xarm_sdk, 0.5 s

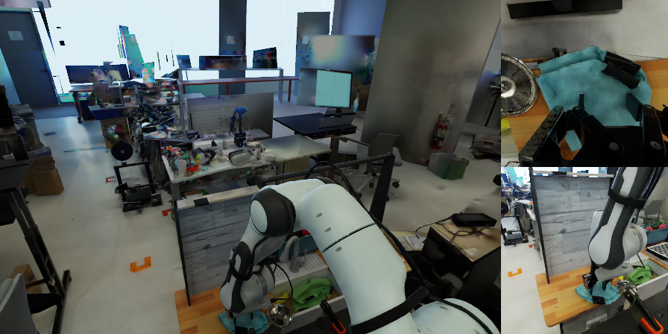R 519 121 24, -4 1 -100, 2 100 1, 60. Camera -129 317 997, 85 -30 -43, -33 -94 0
arm.set_servo_cartesian([518.9, 121.1, 23.7, 179.3, -2.1, 179.1])
arm.set_gripper_position(601)

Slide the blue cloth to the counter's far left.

arm.set_servo_cartesian([528.0, 120.1, 5.6, 180.0, -0.4, 180.1])
arm.set_gripper_position(603)
